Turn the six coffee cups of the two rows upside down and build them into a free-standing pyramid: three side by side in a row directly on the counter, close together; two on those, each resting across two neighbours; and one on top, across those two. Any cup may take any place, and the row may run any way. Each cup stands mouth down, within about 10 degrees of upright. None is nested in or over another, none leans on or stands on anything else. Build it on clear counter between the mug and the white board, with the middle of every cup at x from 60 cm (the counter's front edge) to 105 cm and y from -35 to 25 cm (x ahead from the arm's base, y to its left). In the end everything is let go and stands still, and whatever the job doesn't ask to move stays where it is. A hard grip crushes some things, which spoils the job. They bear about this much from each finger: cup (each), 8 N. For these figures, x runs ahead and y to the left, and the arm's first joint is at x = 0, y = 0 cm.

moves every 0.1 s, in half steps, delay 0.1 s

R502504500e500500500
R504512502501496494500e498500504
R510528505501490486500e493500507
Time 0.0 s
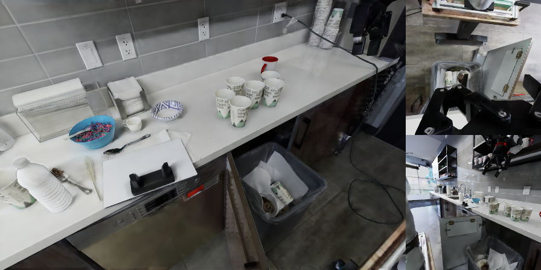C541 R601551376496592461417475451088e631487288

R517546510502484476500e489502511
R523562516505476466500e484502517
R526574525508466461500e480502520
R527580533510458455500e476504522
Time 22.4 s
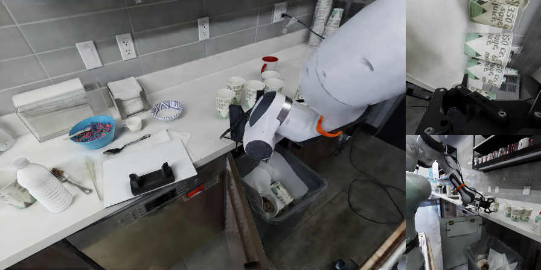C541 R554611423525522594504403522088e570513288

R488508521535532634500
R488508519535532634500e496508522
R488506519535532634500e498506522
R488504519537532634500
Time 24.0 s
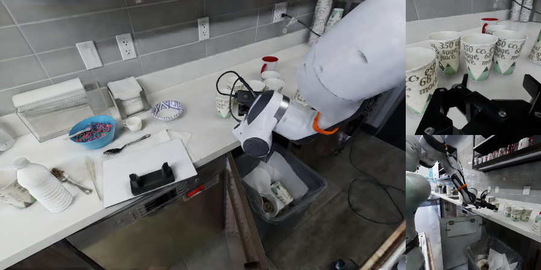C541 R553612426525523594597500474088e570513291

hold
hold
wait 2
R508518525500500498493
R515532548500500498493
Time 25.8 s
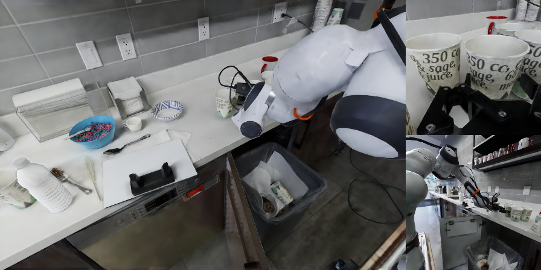C541 R557620454526521594596502473081e565530310

R492518519494498497500
R493516513494498497500
R493514509494498497500
R491514505494498497500
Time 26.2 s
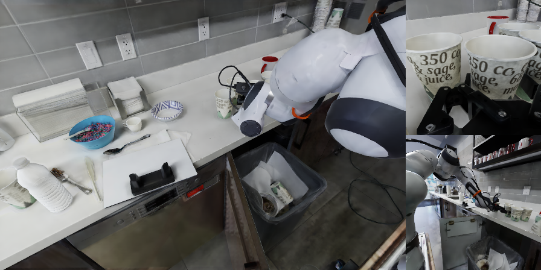C541 R557620457526521594596502474081e565532312

R492512503494498497500
R492512503494498497494
R492512503494500497494
R494510503496500498495
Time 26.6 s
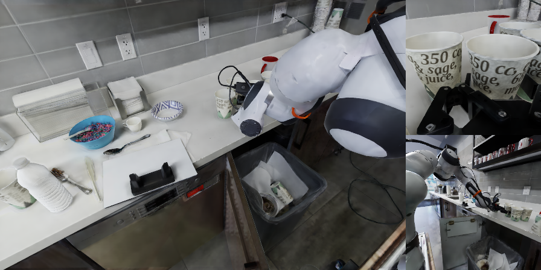C541 R556621457525522594597501474078e565532312

R498508502
R500506502
hold
hold
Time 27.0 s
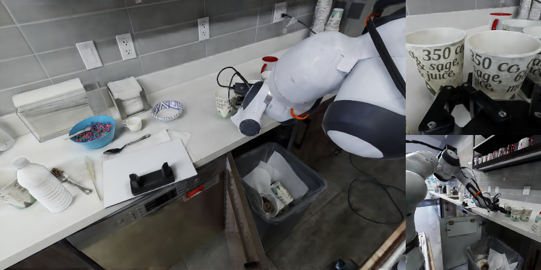C541 R556622457525523594597500474075e564533313

hold
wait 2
R500476498
R502454498
R502456498
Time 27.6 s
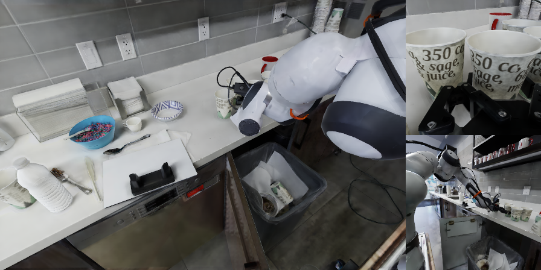C541 R556622458525523594597500474075e564533313

R501464494
R501476488
R501486486
R503490486
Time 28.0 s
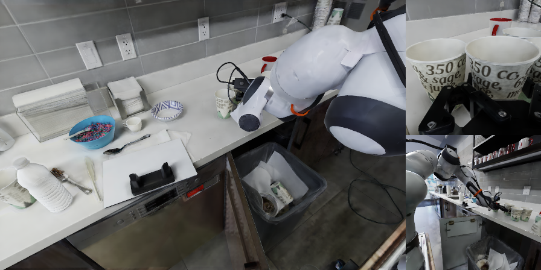C541 R556618459525522594597500474075e565532313

R503490486
R503490486
R503492486
R505496486
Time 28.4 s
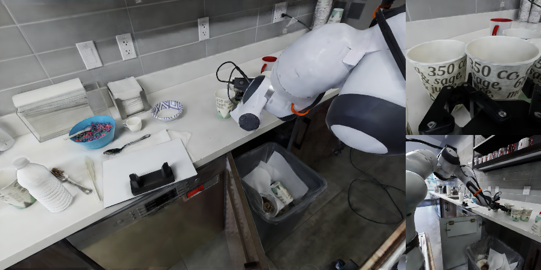C541 R555617459525523594597500474075e565531312

R505498490
R504500496
hold
hold
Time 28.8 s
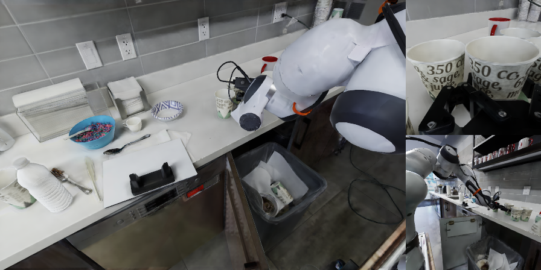C541 R556617457525524594597500474075e566529311

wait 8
R499494474
R501488444
R502488442
R515484425505494492500
R530480417509490487500
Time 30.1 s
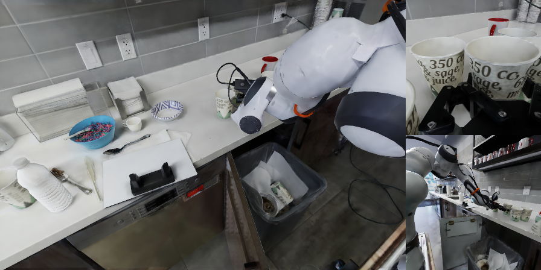C541 R555616453525523594597498475075e565528308

R543480408514486483500
R556480405516484483500
R562480404518482484500
R565478408518482484500
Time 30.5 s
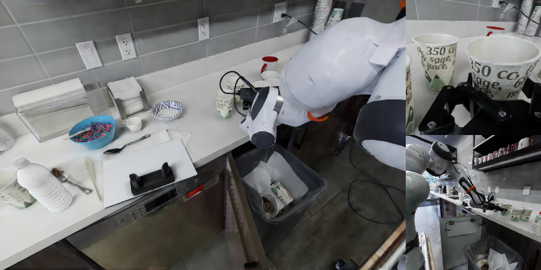C541 R561614442521514597598489481075e564524299

R551480429513486489500e517462453
R556480437515486489500e516466461
R562478442517484490500
R574476441517484488500
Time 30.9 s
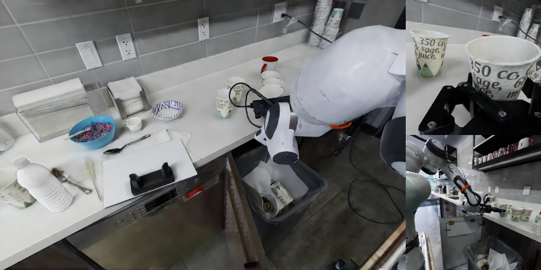C541 R569613432515505599597480486075e564522291

R559480452513486493500
R562482466517484490500
R568482481521480488500
R565486490521480488500
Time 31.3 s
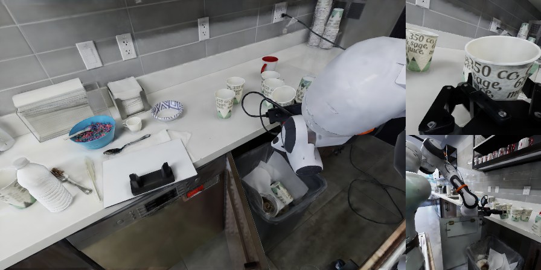C541 R580611425509496599596473490075e563522287

R562494508526478484500
R552498525530476479500
R531504527524488440500
R514512523514502403500
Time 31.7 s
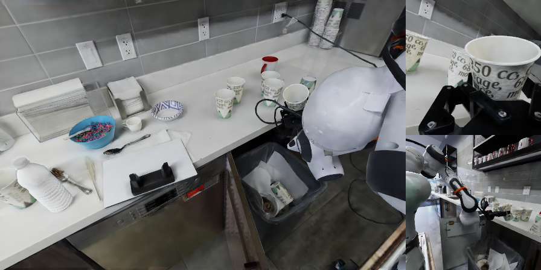C541 R591608425501483599593464492075e559529288

R494512518508514374500e456600474
R481504514508520362500e462592460
R483498512508526358500
R487494511510528356500
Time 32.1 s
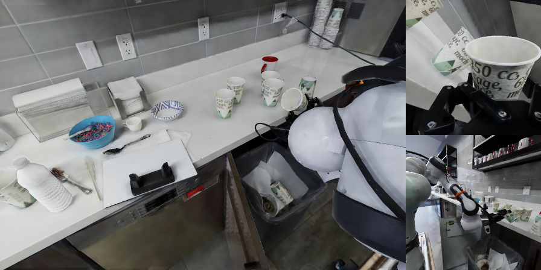C541 R593610426496480598554417485075e553541286

R489494509510530354500
R489496509511530352500
R491496511511530350500
R489496511511530350500e487604452
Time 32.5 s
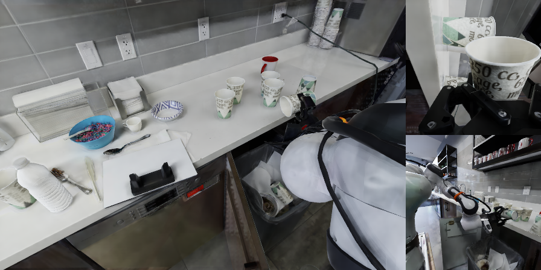C541 R593610426497480598481404480075e550552279

R491494511511530350500e492596459
R491494511511530350500
R493494511509530352500
R491492511511530352500e501568474
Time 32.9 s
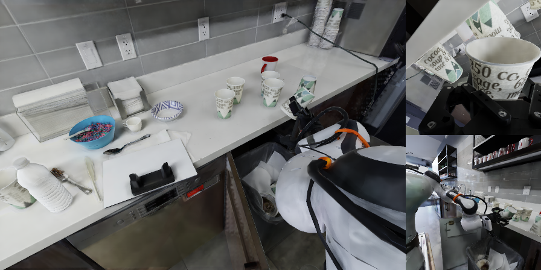C541 R592610426496480598417445485075e549562273

R498494538508520394500e498542520
R508496565506512438500
R519500592503508470500
R525506611502504484500e502494627
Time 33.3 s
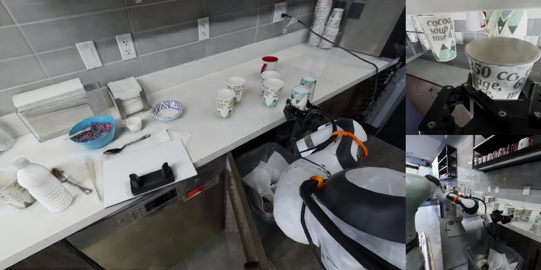C541 R593610429495478598401492494075e549569274

R527512613501502490500e507484635
R522518603
R516522586
R503526569
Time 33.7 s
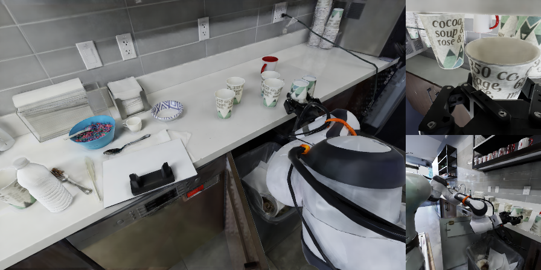C541 R598610442497477597400497496075e549570288

R495526554e515472572
R492528541e514470562
R495528532
R497526528
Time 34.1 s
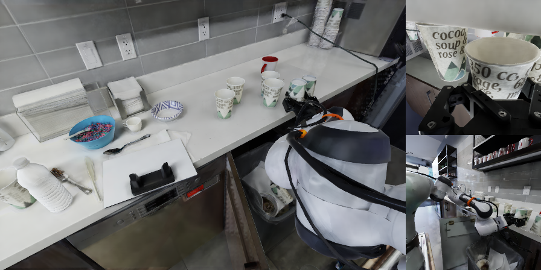C541 R599613449496477597400498495075e550570297

R496522524
R494518522e512462543
R494518520e512460541
R496520518
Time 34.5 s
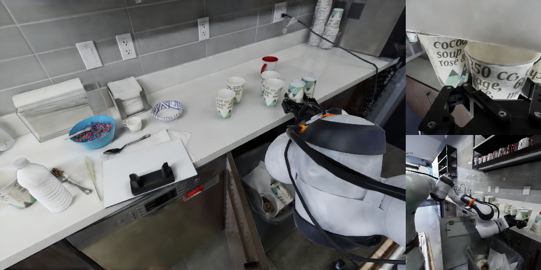C541 R599616450496477597400498495075e551570300

R496516516
R497510514
R495506512
R495506512
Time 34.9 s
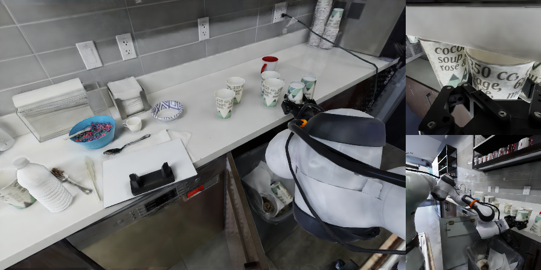C541 R600618451496477597400498495075e552569302

R495506512
R495506512
R497504510
R499502508
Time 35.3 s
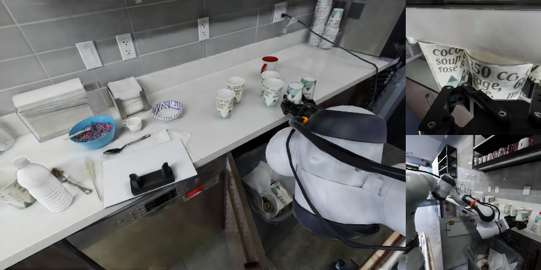C541 R599618452495477597400498495075e552567303

R502500504
hold
R498504498
R498504496
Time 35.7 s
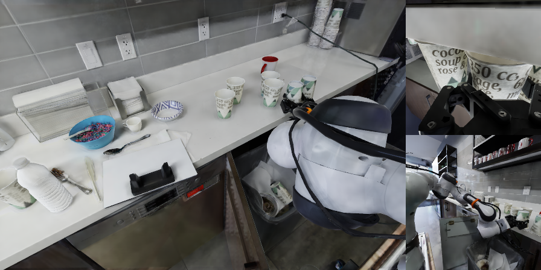C541 R599618453496478597400497495075e553565305

R498504496
hold
hold
hold
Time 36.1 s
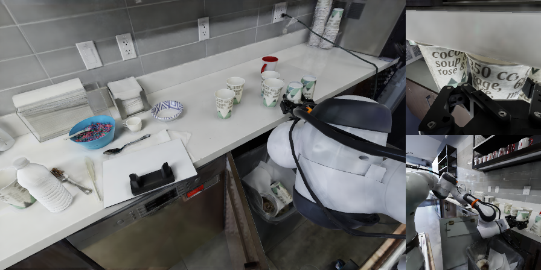C541 R599619453496478598400497495075e553565305

R500498498500498500513
R500498498500498500513
R500498498500498500511
hold
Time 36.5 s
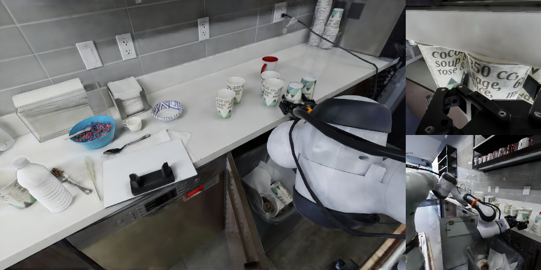C541 R599619453496478598400497495087e553565305

hold
hold
hold
hold
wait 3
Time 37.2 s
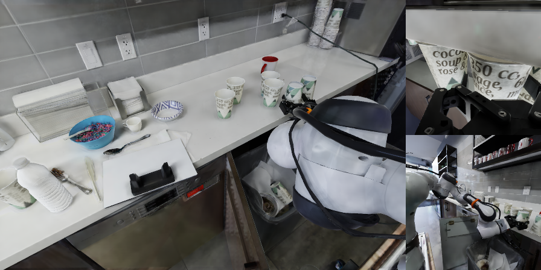C541 R599618453495478598400498495088e553565305

R499500492
R500500484
R501498472
R502494462
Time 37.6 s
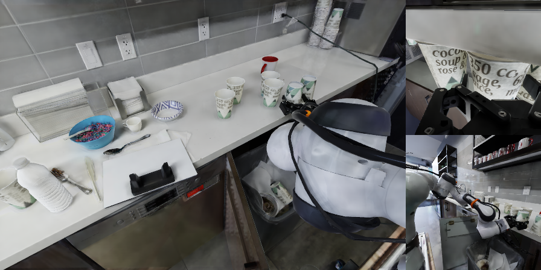C541 R599618452495478598400498494088e552565304

R503490450501498512500
R502486442500498524500e495454467
R500480436498496538500e497436468
R498476434497496548500
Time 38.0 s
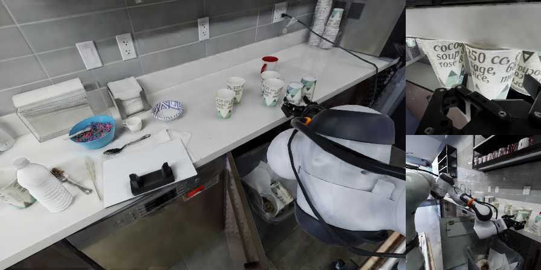C541 R598617446492479597401493491088e551565299

R492470435497494556500
R488466439496494560500
R483462446494498560500
R479460452492500560500
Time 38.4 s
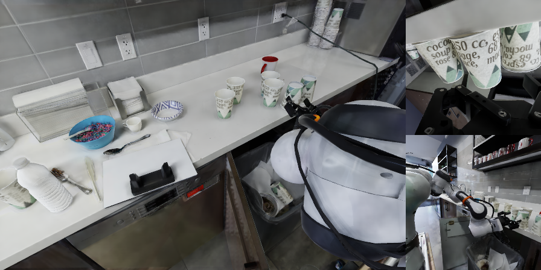C541 R596613438492478597406469485088e550558293

R472456459489510555500
R471450467485520549500
R470452475481528546500
R472452479479534546500
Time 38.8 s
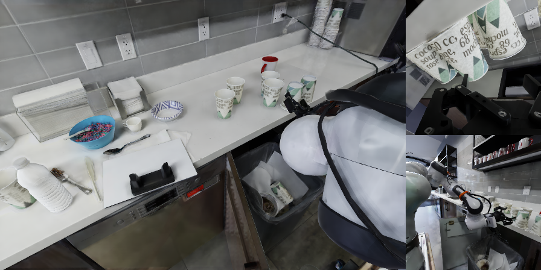C541 R590608433496480598416447486088e552545287

R472458483480538544500
R469462487480538544500
R463466492480538544500
R456466500480538544500
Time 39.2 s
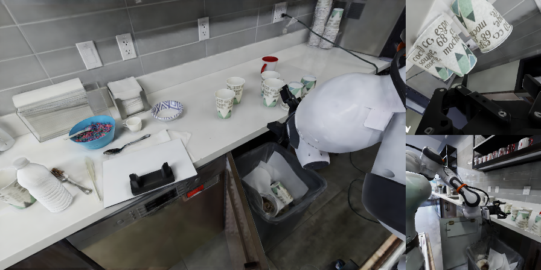C541 R585601430513487598428431500088e559529283

R451468505480538544500
R449470509480538544500
R444474513481536546500
R442478514483536547500
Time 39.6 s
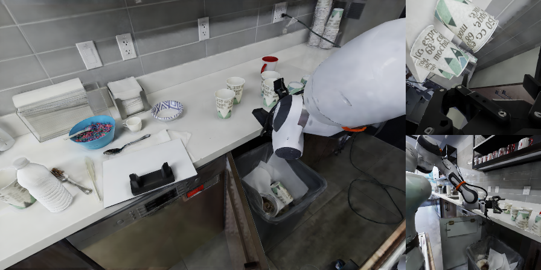C541 R579596429531495595445418514088e565519283

R440486516486534545500
R442496518486532541500
R450502521487526535500
R462506522491526531500
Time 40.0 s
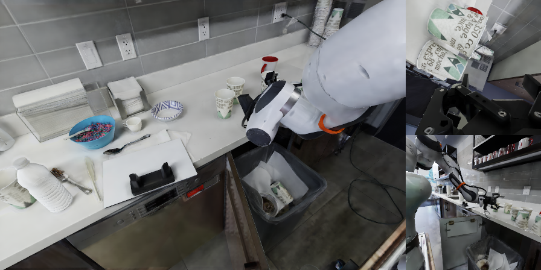C541 R571593430545505589465409523088e568515285

R470510519491524529500
R474512516493522525500e517490548
R474512516494520523500
R479506512492516519500
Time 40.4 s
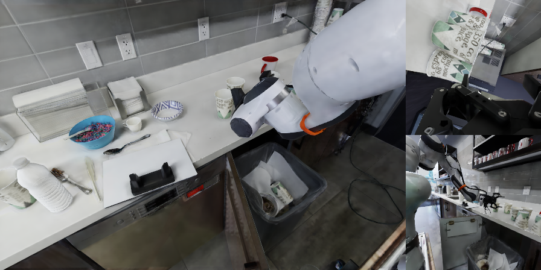C541 R568595432552511584478406525088e568516289

R481506510492518523500
R485508509493522527500
R485512507495526530500
R483508508517526554500
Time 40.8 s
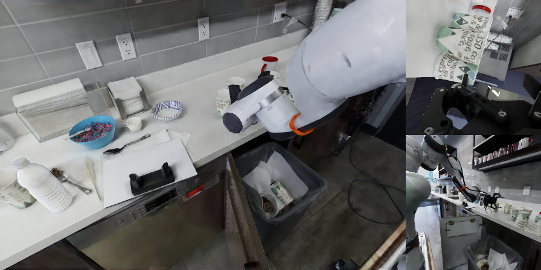C541 R567597432558515580489404526088e568517292

R483504508543528579500e508496523
R485500509563530597500e505498515
R487502507572532606500
R487502507576532608500
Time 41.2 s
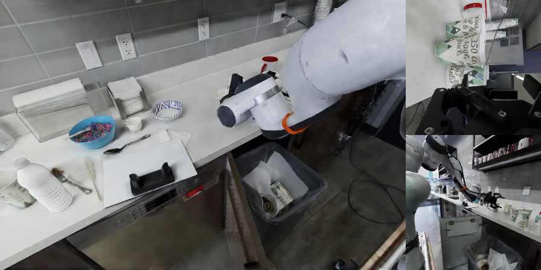C541 R567598432561519577526403503088e568517293

R485500507578532610500
R483500508580530610500
R479500508582530611500
R479502508584528611500e487516491
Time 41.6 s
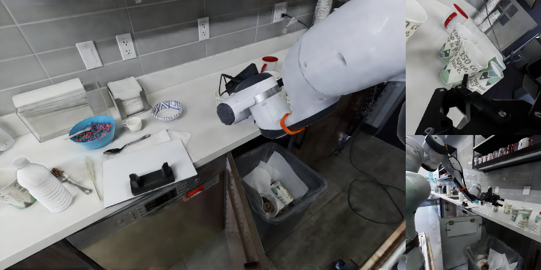C541 R568598432562520575567436462088e567518293

R479504508584528611500e487516491
R479504508558520580500
R481504508531512551500
R481504508513504529500
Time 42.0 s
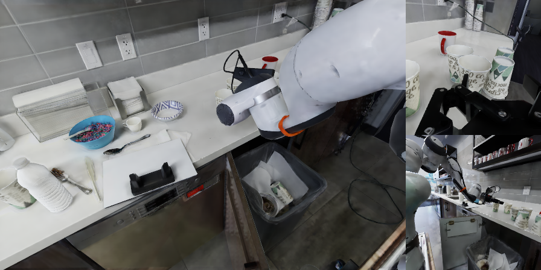C541 R568598432563519576578489438088e565519291

R479502508504502519500
R479502508501500514500
R479502506499500512500
R481500506499500510500
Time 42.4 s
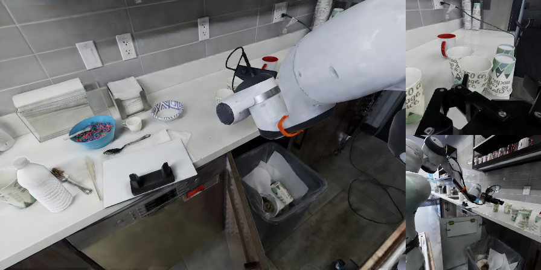C541 R567598432562521575577497437088e565520291

R487500505
R493500505
R498502504
hold
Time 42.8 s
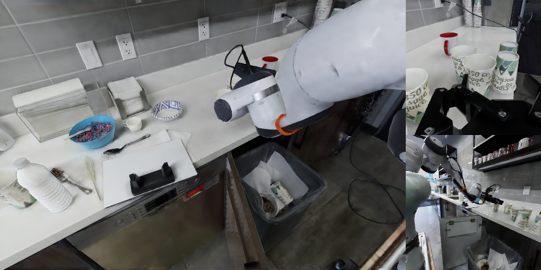C541 R565598433561523576577501437088e565520291

hold
hold
hold
hold
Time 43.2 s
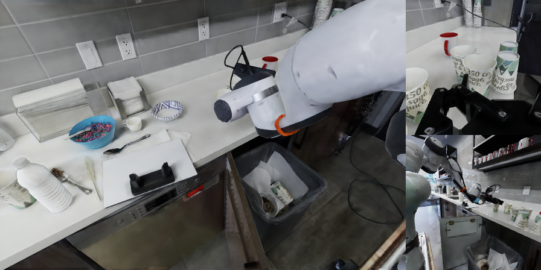C541 R565598433561523576578500437088e565520291

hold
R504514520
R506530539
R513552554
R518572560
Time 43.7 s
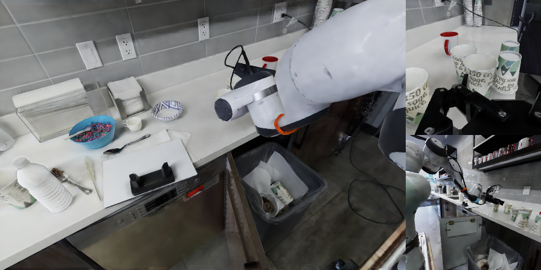C541 R566600436561523575578500437088e564522293

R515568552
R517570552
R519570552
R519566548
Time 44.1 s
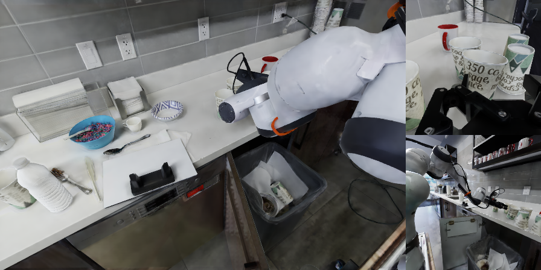C541 R570609443562524575578498437088e561529300

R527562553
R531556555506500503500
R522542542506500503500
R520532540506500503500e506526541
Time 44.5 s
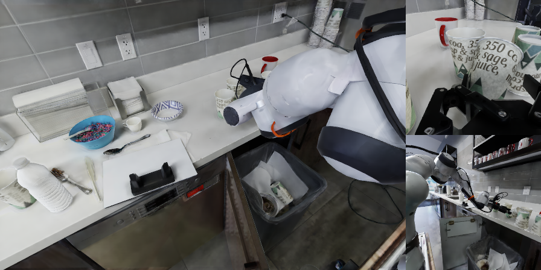C541 R575617451562523575578497437088e560537307

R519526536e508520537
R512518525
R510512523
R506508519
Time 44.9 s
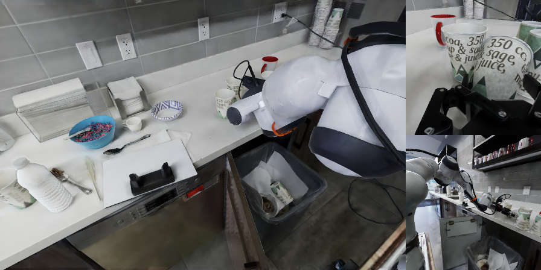C541 R578621456563523575577498436088e560540312

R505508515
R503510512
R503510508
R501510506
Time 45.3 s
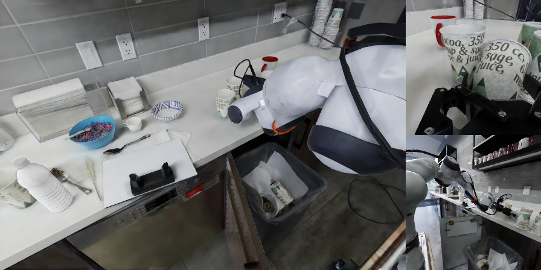C541 R579621458562523575577498436088e561541313

R502510504
R502510502
R502510502502498502487
R502510500502498502487
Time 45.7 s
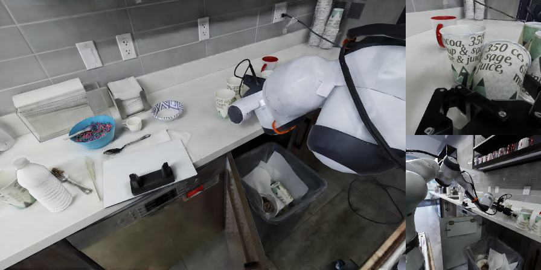C541 R579621458562522575577499436087e561541314

R502512498500500502489
R505514494
hold
R498490500
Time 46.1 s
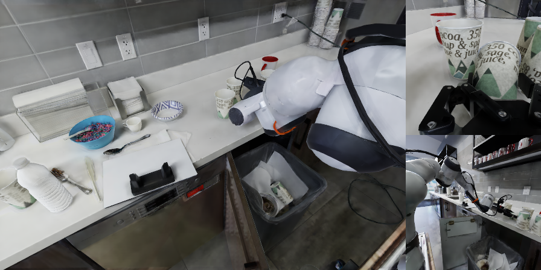C541 R580623458562523575577499437075e561542315

R496486500
R496486500
R496486500
R498488498
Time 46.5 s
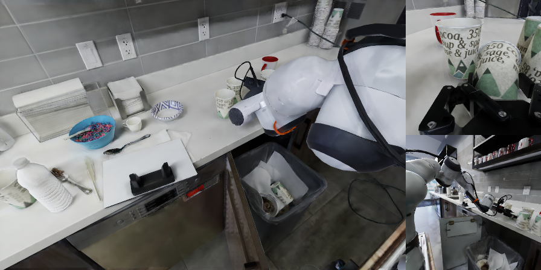C541 R580623459562523575577500437075e561542315

R498490498
R498470496
R501452494
R501456494
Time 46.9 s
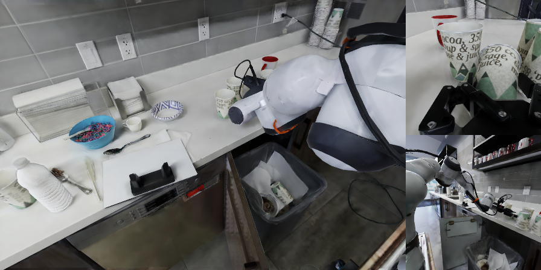C541 R579621459561522576578501437075e562541315

R505472490
R509490487
R512500485494502495500
R512504485494502495500
